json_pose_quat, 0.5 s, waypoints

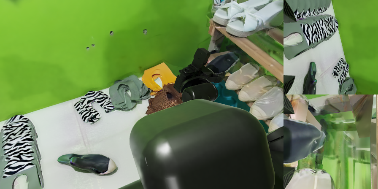R 504 -492 146, 25 -94 -24, -97 -26 1, 94. L 264 428 225, 74 -34 -58, -41 -91 2, 94. Camera -21 105 805, 59 -25 -77, -39 -92 0
{"right": {"position": [0.504, -0.492, 0.146], "rotation": [0.378, 0.627, -0.477, 0.487], "gripper": 0.094}, "left": {"position": [0.264, 0.428, 0.225], "rotation": [0.103, 0.871, -0.180, 0.446], "gripper": 0.094}}

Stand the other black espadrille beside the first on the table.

{"right": {"position": [0.507, -0.507, 0.147], "rotation": [0.378, 0.626, -0.479, 0.486], "gripper": 0.047}}
